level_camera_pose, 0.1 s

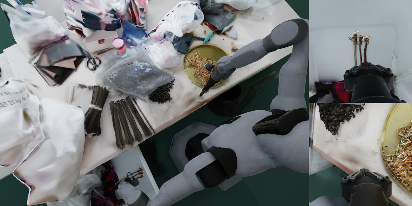R 314 1197 336, -29 88 -36, 56 47 68, 2. L -188 1524 -274, 1 100 0, 46 0 -89, 8. Camera 1218, 0 97 23, 100 0 0
R578799334471588464556547568002 L453881182501600500546500411008

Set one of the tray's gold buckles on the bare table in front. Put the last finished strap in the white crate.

R579799334471588464556547568000 L451886181500600500547500412000
